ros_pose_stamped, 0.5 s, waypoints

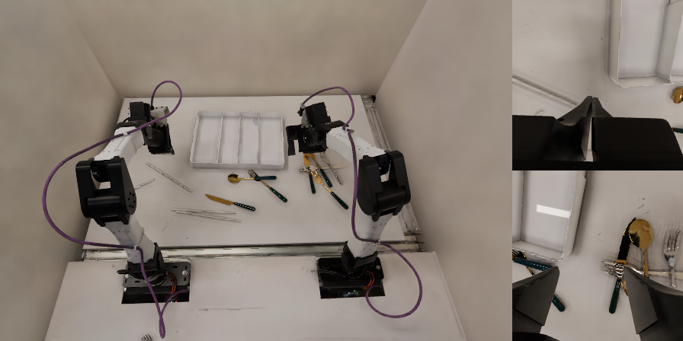R 411 -180 102, 50 21 -84, 19 -97 -13, 80. L 416 294 109, 49 -23 -84, -6 -97 23, 0. Camera -186 10 954, 52 -2 -86, -3 -100 1
right_pose: {position: {x: 0.4108, y: -0.1797, z: 0.1023}, orientation: {x: -0.956, y: -0.076, z: -0.270, w: 0.089}}
right_gripper: {position: 0.0802}
left_pose: {position: {x: 0.4160, y: 0.2936, z: 0.1091}, orientation: {x: 0.959, y: -0.001, z: 0.258, w: 0.119}}
left_gripper: {position: 0.0000}

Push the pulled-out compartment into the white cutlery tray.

right_pose: {position: {x: 0.4817, y: -0.1352, z: 0.1054}, orientation: {x: -0.962, y: 0.031, z: -0.271, w: -0.002}}
left_pose: {position: {x: 0.5035, y: 0.2817, z: 0.1143}, orientation: {x: 0.958, y: 0.004, z: 0.267, w: 0.103}}
